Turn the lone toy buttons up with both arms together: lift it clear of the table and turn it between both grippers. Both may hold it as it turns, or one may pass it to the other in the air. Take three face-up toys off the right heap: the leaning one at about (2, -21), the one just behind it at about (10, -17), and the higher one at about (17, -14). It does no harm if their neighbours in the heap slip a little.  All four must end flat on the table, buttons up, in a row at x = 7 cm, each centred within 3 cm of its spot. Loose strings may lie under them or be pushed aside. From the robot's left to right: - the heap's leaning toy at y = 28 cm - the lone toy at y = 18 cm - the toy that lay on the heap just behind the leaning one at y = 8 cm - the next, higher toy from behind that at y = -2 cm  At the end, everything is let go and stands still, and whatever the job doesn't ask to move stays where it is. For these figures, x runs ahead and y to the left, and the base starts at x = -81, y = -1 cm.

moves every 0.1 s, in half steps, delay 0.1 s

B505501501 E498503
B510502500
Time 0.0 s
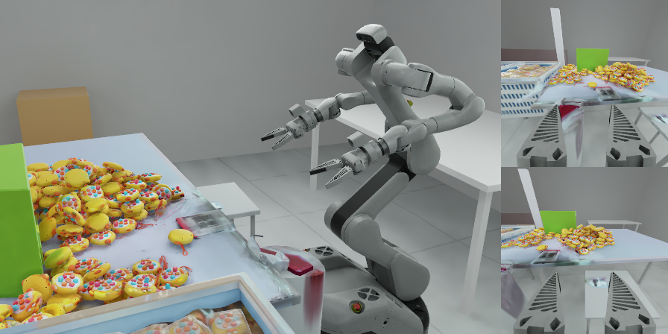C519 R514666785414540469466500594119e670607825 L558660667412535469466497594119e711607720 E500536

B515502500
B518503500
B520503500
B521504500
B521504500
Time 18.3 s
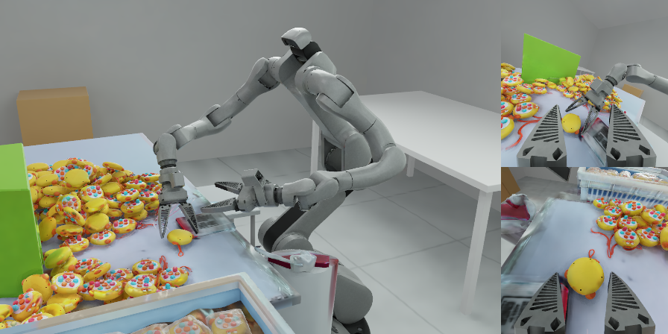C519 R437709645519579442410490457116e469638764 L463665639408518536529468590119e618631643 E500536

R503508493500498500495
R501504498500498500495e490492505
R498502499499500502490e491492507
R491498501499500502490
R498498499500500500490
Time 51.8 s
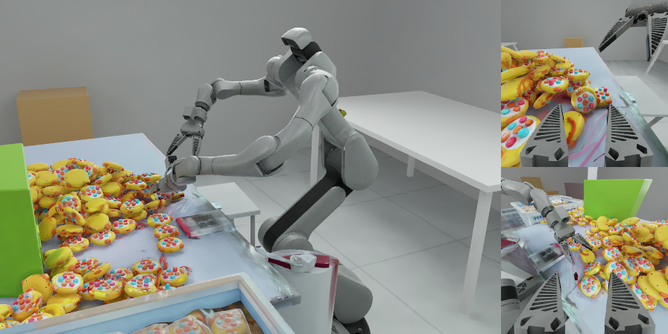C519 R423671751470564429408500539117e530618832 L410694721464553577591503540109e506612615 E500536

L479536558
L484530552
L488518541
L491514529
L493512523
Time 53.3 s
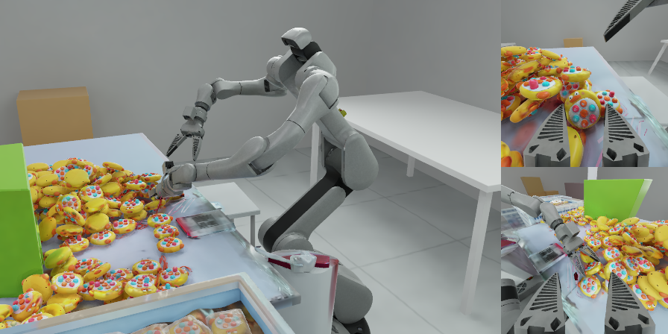C519 R423671751470564429408500539117e530618832 L406702733464551578591503540095e500617628 E500536

L499498502500500500495
L500498500500500500505
hold
L502480501
L504462501
L505430498
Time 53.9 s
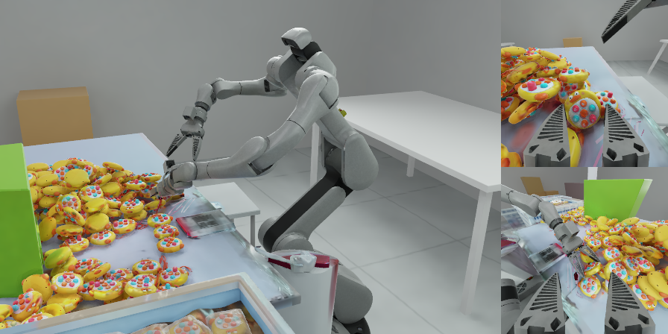C519 R423671751470564429408500539117e530618832 L407699734464552578592503540095e501614625 E500536

L510412495
L519426456493504497500
L528448417484508496500
L527470386478510496500e526450439
L529488376476512495500e527456446
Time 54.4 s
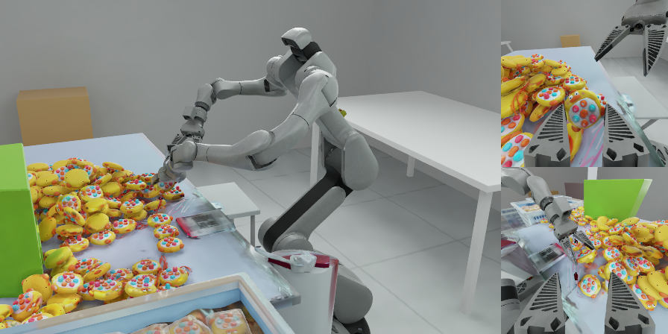C519 R423671751470564429408500539117e530618832 L412684720469560574594504535095e505605612 E500536

L532502373477510493500
L532500375479510494500
L532498373476512495500
L530496374475512497500
L527494375478512496500
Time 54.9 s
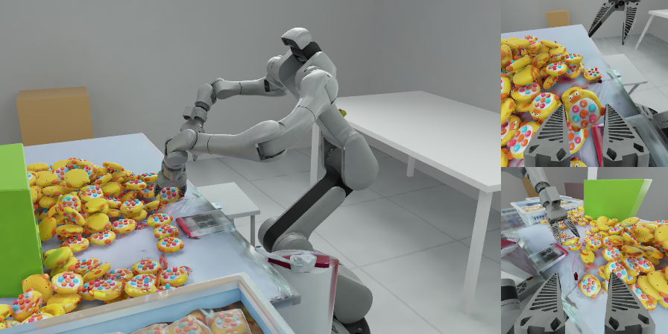C519 R423671751470564429408500539117e530618832 L421685689480576562597505524095e511593602 E500536

L529494376478512496500e527470474
L527496371476510495500e527472476
L532500373477508493500
L530500372476510495500
L527496371478510496500
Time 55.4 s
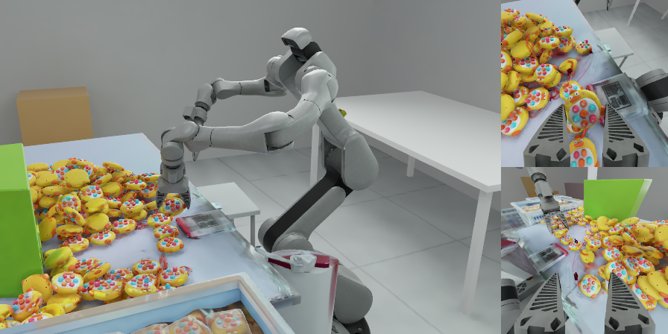C519 R423671751470564429408500539117e530618832 L430685658490588547599505512095e516585596 E500536

L529496370478510496500
L529496370476510495500
L531498370476510495500
L530498372476510495500e509460493
L526520388481508495500e501470498
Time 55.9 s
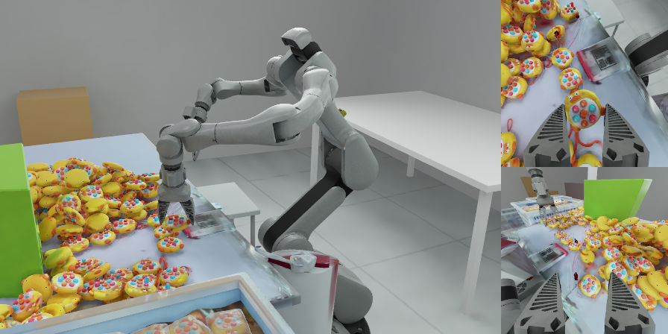C519 R423671751470564429408500539117e530618832 L439687627500596528600500501095e520579593 E500536

L513530400486506499500
L509550437494502500500
L509564467
L508554484e483508511
L507536492e481496510
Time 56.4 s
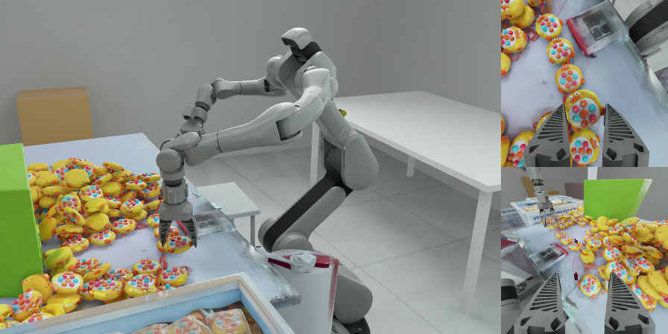C519 R423671751470564429408500539117e530618832 L443700613501598522600499498095e519578594 E500536

L491502496
L492496499
hold
hold
hold
L501512498
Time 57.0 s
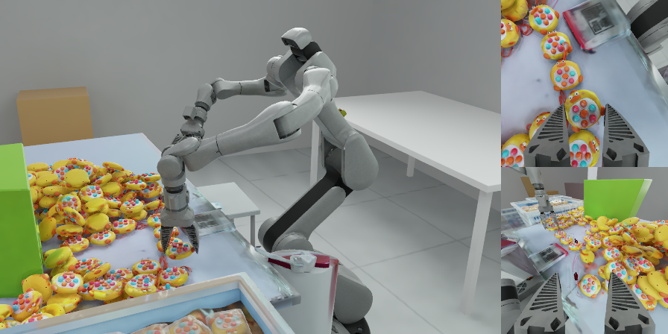C519 R423671751470564429408500539117e530618832 L442700612501598522600500498095e517578595 E500536

L503526497
L507528498
L507524498
L503516497e486492508
L503512497e486488508
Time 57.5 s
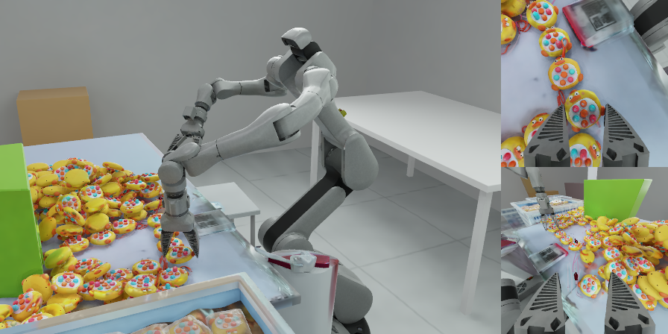C519 R423671751470564429408500539117e530618832 L444707612502597522600499498095e516579595 E500536

L488492498499498502514
L494494500500498500514
L500500500498500499509
hold
hold
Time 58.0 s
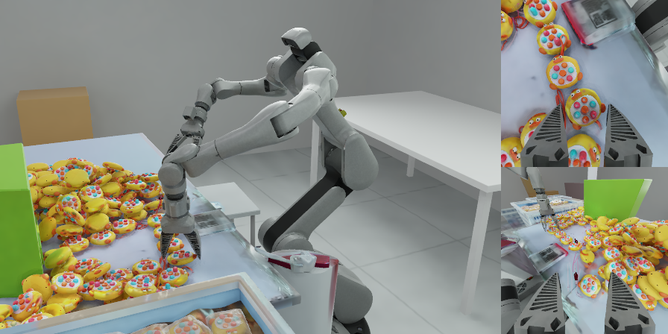C519 R423671751470564429408500539117e530618832 L442706612501598522600500499107e515578596 E500536

hold
hold
hold
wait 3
L500482496
L498464493
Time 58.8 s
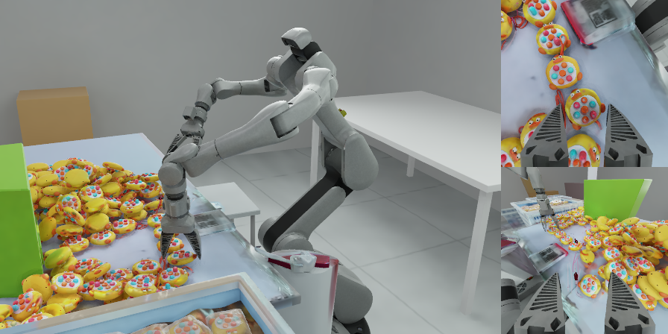C519 R423671751470564429408500539117e530618832 L442705612501598521600500498107e516577595 E500536

L503436486
L504416484
L514408491510480506500
L529412498518464509500
L540426496519458512500e615460463
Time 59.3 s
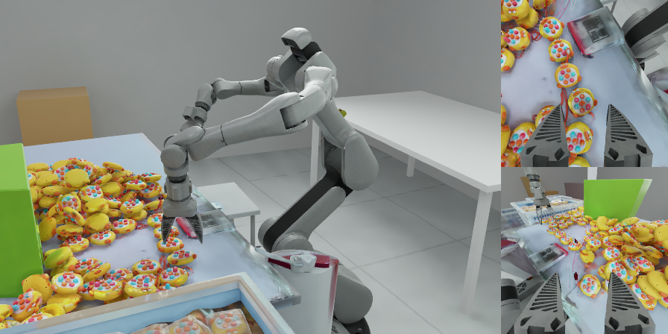C519 R423671751470564430408500539117e530618832 L446687610496596527600501509107e527569591 E500536

L541436499519458512500e619468471
L525446497513468509500
L516466498509480505500
L504482500505490504500
L498492499
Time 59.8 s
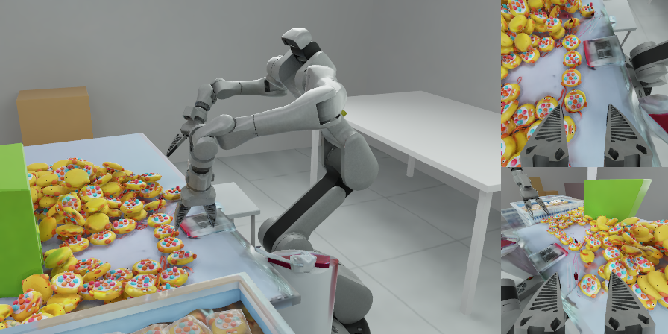C519 R423671751470564430408500539117e530618832 L454677610484593534595505532107e545565586 E500536

L496494500
L497496503
L497496503
L497496503
L497496501
hold
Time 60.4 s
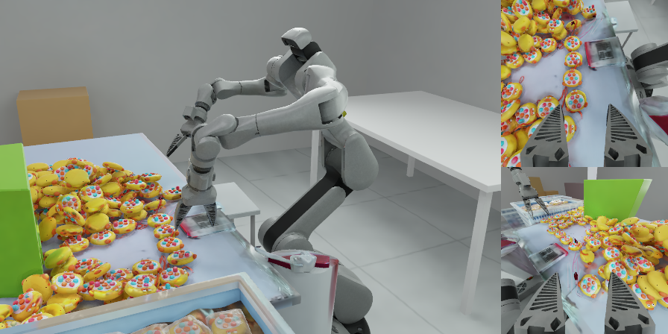C519 R423671751470564430408500539117e530618832 L453677610483593534594505533107e547565586 E500536

hold
hold
hold
hold
hold
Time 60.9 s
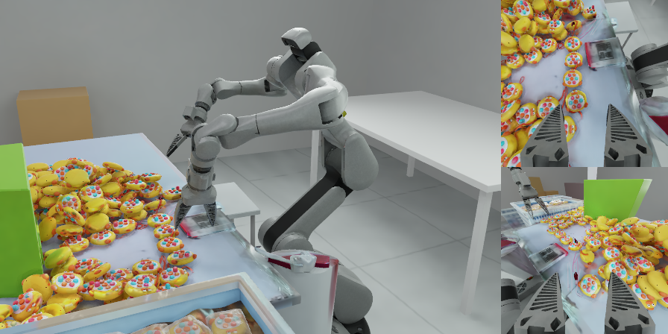C519 R423671751470564430408500539117e530618832 L453677610483592534594505533107e547565586 E500536

hold
hold
hold
hold
hold
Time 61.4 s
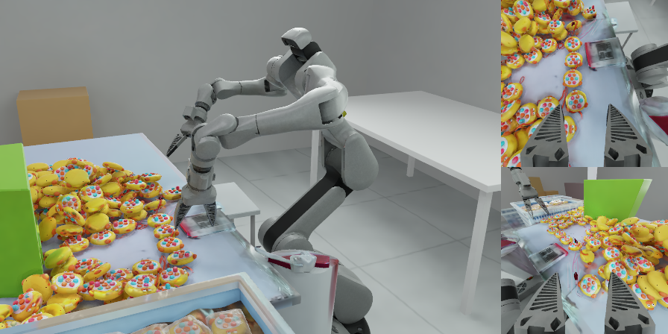C519 R423671751470564430408500539117e530618832 L453677610483592534594505533107e547565586 E500536

hold
hold
hold
hold
hold
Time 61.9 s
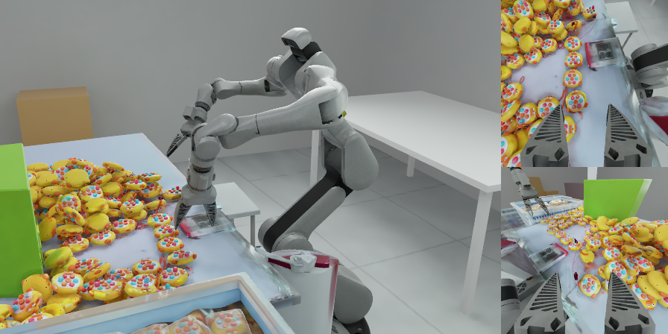C519 R423671751470564430408500539117e530618832 L453677610483592534594505533107e547565586 E500536

done
